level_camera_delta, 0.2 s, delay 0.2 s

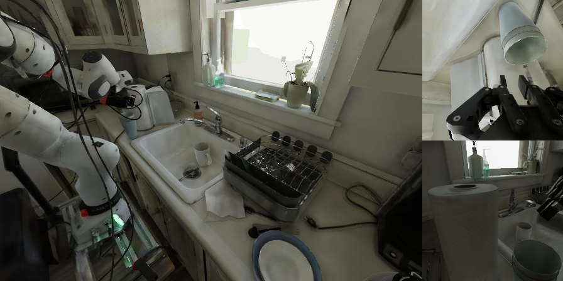R -472 343 925, -5 78 62, -99 -13 8, 23. Camera 576, -1 54 84, 100 1 0

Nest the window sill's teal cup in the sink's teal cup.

R502482498501501500501
